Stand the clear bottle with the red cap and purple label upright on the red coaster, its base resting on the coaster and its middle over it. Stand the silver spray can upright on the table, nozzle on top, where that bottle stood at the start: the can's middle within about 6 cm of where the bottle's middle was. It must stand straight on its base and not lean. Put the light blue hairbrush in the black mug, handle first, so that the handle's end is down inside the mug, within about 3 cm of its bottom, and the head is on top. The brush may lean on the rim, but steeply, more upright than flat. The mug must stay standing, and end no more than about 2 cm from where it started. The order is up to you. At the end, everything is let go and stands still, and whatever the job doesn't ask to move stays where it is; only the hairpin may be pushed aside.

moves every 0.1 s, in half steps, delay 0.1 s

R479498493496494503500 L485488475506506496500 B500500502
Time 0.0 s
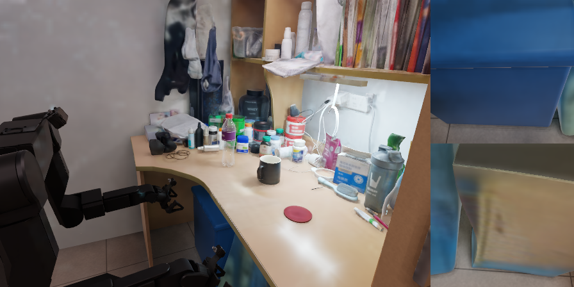C520 R514676409580554527540486410100e409653354 L457678530573554542542513410099e346654486

R463492485494490504500 L466480454510512493500
R469488481496494500500 L470488455506512496500
R474484481494492499500 L467488458509512495500
R474478490493488501500 L468468459515514492500
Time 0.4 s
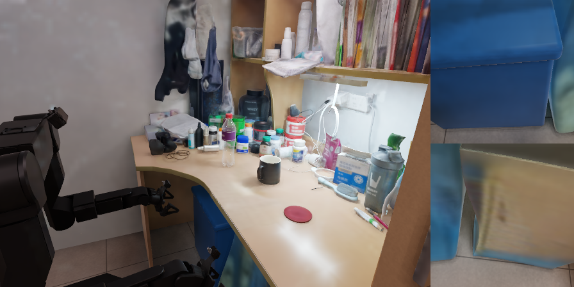C520 R508676407577558529545484412100e407653350 L453676522578550539537515408099e339654483

R469472486491486500500 L461462446516518490500
R467468487490484502500 L456468442513522491500
R466462488489482504500 L458462447515524492500
R476462489491486500500 L468462465515518492500
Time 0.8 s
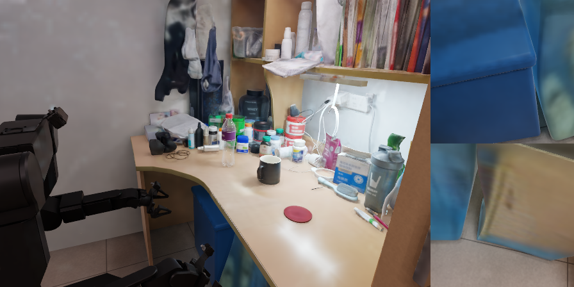C520 R502673405570563533554481418100e406651343 L446669512586540532525522406099e329652482

R482452492490482498500 L469456463514522489500
R478448496489478504500 L467450456515530487500
R490432493486478502500 L462444463515532487500
R501422498486476498500 L466444469512532488500
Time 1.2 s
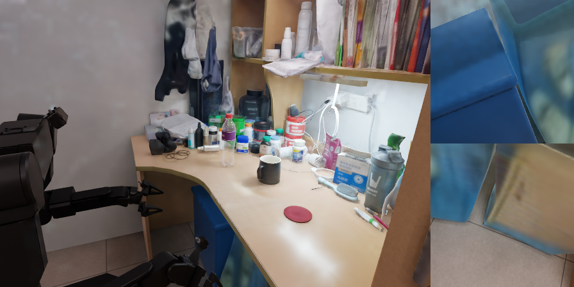C520 R497667404562570536566479428100e409648336 L441660504594528520510531405099e319648487

R512412508488476497500 L473438477512532488500
R516408508488478497500 L475438484512534488500
R520412509486478496500 L479436493510534489500
R520416509484476497500 L479438501509532491500
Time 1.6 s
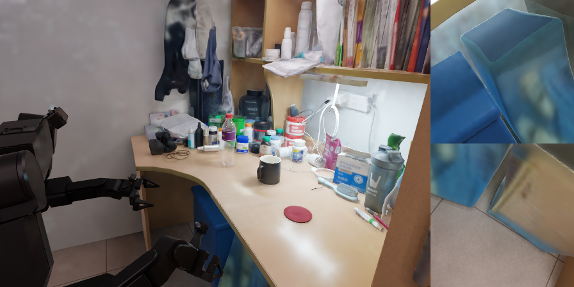C520 R496654404552576538578476442100e420642332 L436648498598519496489538408099e312640499

R524414511484478497500 L487430514510532489500
R528414511484480497500 L491426520510532489500
R526418515485480500500e600418480 L499418530510532489500
R530424512482480500500e600404476 L500420533506534492500
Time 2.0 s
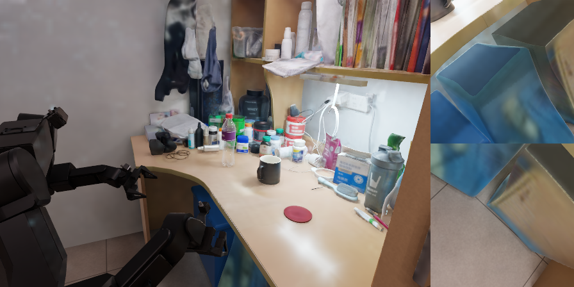C520 R499639407544581539587473459100e436633331 L432636497595513471468542415099e310630515

R536428499475482497500 L504422544505532494500
R538432504478486499500 L507428556505530498500
R531440514481484502500e586370485 L510426564503530504500
R538438498473486501500e584346477 L513422568499530506500
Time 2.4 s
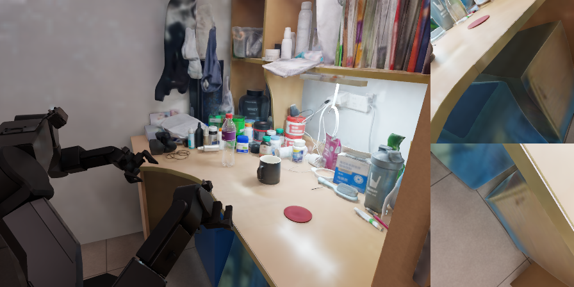C520 R502625412537586535593470477100e454615330 L432620501583510445447544428099e316616531

R546436491472488498500 L516426574497526512500
R540442503476488500500 L519428577492524516500
R533452509475488502500e550368521 L522432581493518523500
R539450501472490498500e540362523 L523434584489512528500
